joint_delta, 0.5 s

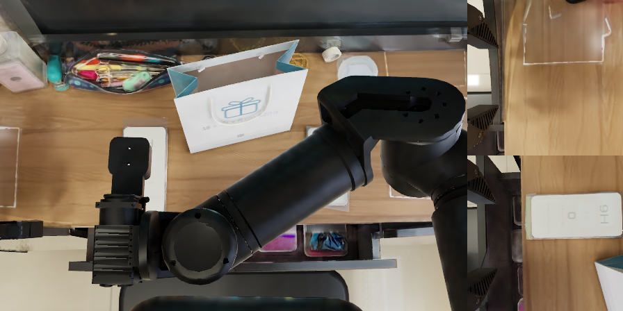R joints -72 -3 103 -121 -151 -32 -87, 185 122 68, 1 4 -100, 1 -100 -4, 85. L joints 60 60 51 -135 135 66 67, 208 357 60, 11 0 -99, 1 -100 0, 75. Camera 152 -2 855, 22 0 -98, 0 -100 0

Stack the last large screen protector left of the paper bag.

done
